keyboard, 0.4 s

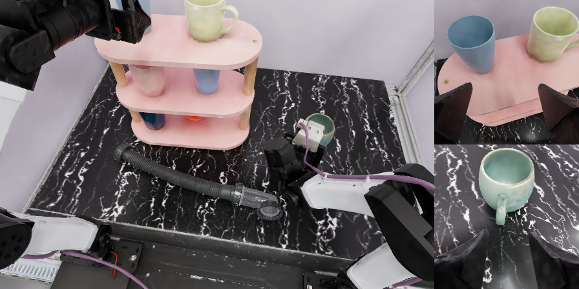R 249 673 431, 55 26 79, 83 -6 -56, 54. L -174 293 496, 36 20 91, 93 -1 -36, 87. Camera 767, 0 83 56, 100 0 0

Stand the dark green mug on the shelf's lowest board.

R> a3 f8 w5 i1 e3
